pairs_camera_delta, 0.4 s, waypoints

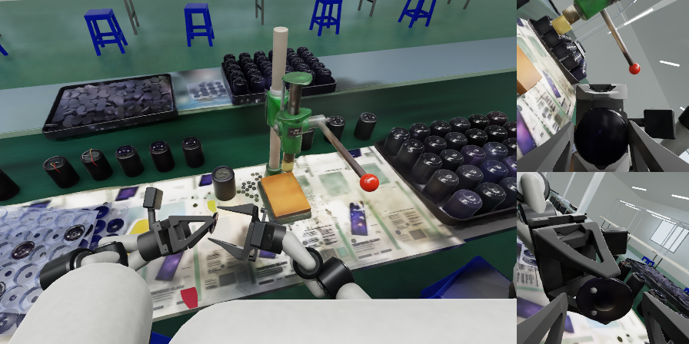R -81 105 516, -97 -24 4, 24 -94 23, 61. L -100 101 517, 92 -37 11, 2 -24 -97, 44. Base. Camera 583, 0 -70 -72

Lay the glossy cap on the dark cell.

R: position x=+0 y=+1 z=+2 rotation rx=-0.5 ry=+0.3 rz=-0.1 grip=-14 | L: position x=+0 y=+0 z=+0 rotation rx=+0.0 ry=-0.1 rz=+0.0 grip=-6 | base forward=+0 left=+0 turn_left=+0.0
